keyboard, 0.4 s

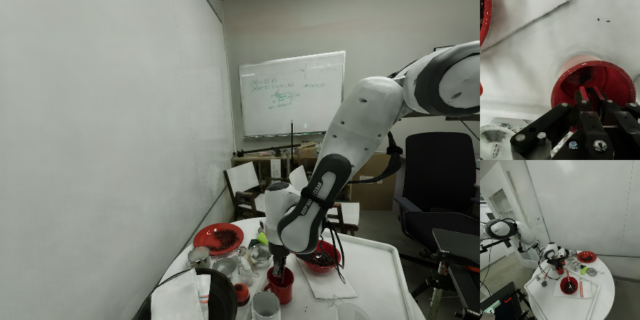R 95 557 542, -1 100 2, -42 2 -91, 6. Camera 632, -2 24 97, 100 8 0

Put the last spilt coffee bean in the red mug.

> f10 x6
